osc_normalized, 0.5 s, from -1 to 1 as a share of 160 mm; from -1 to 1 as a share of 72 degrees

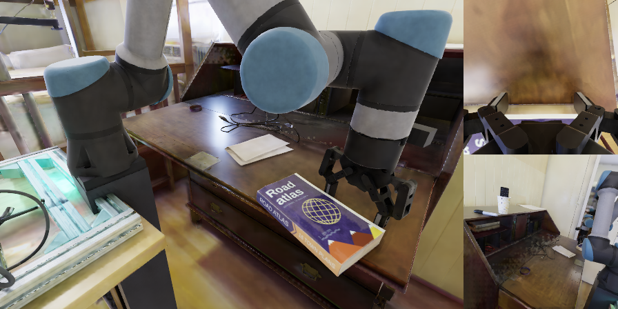R 253 -489 4, 0 1 -100, -24 -97 -1, 85. Camera -122 -557 285, 62 62 -47, 70 -71 0

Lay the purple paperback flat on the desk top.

[0.005, 0.000, 0.001, 0.000, 0.000, 0.002, -1.00]
